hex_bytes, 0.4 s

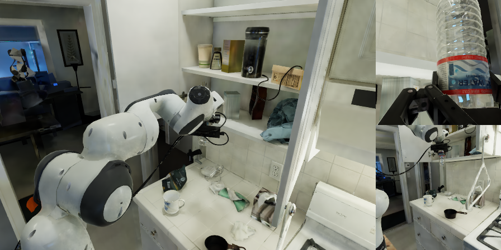R 80 387 941, 12 60 79, -99 -2 17, 63. Camera 895, 0 39 92, 100 0 0

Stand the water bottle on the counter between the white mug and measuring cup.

CF27F690D61A8026994AF
